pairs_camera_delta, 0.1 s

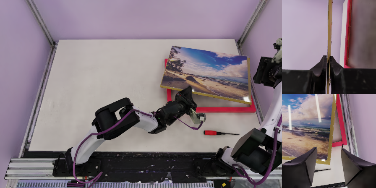R 485 -63 838, 13 -27 95, 98 15 -10, 46. L 226 -18 965, 75 -56 35, 7 59 80, 6. Camera 968, -1 -50 -86

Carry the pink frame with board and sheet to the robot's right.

R: position x=+0 y=+0 z=+0 rotation rx=+0.0 ry=-0.1 rz=-0.1 grip=+1 | L: position x=-2 y=+23 z=+35 rotation rx=-4.8 ry=-2.3 rz=+3.0 grip=-6
